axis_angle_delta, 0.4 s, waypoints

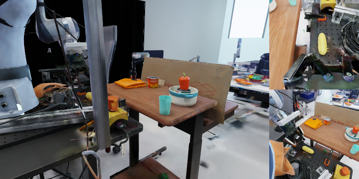R 279 80 69, 4 -71 -71, -100 -6 0, 58. Camera 17 -674 268, 56 78 -28, 81 -58 0

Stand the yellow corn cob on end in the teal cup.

position: 0.1 -2.4 -4.9; rotation: 0.04 0.10 0.99 0.1; gripper: 5.8
